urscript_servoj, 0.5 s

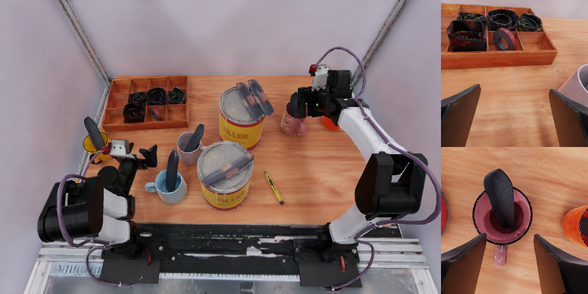R joints 1 95 75 -20 -9 -9, 454 -277 155, 73 17 -66, 23 -97 2, 58. L joints 11 84 1 84 18 -7, 321 305 109, 99 -14 1, -14 -98 13, 86. Camera -118 12 854, 51 2 -86, 2 -100 -2
servoj([0.0202, 1.6650, 1.3021, -0.3517, -0.1495, -0.1648]) # right
rq_move(85) # right
servoj([0.1842, 1.4678, 0.0162, 1.4686, 0.3215, -0.1239]) # left
rq_move(0) # left

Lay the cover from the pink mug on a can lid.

servoj([0.0398, 1.7852, 1.5110, -0.4928, -0.2139, -0.2109]) # right
rq_move(84) # right
